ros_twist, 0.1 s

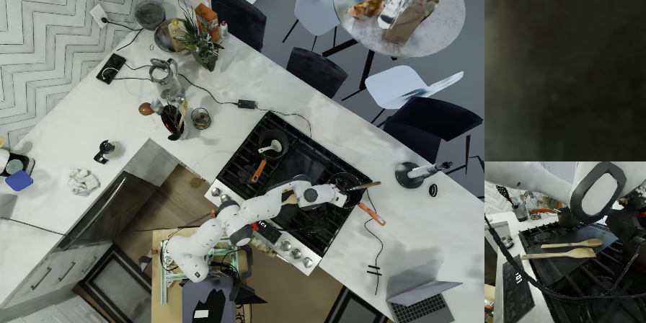R 290 -884 128, 9 -79 -61, 99 12 0, 43. Camera 155 -284 1491, 24 -2 -97, -7 -100 0

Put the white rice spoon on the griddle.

twist: {linear: {x: -0.003, y: 0.007, z: 0.020}, angular: {x: 0.00, y: 0.00, z: 0.00}}
gripper: {position: 0.042}
